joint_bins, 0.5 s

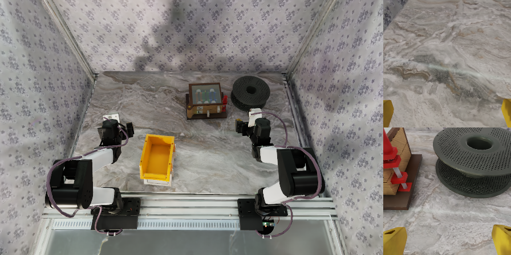R joints 4 87 24 37 -1 -1, 384 -275 92, 89 8 -45, 9 -100 1, 74. L joints -2 79 23 21 -14 -5, 348 347 84, 79 25 -56, 25 -96 -8, 93. Camera -138 -15 952, 49 1 -87, 1 -100 0

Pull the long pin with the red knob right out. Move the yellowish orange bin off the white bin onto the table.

152 139 154 127 127 128 109 114 86 161 28 126 120 255
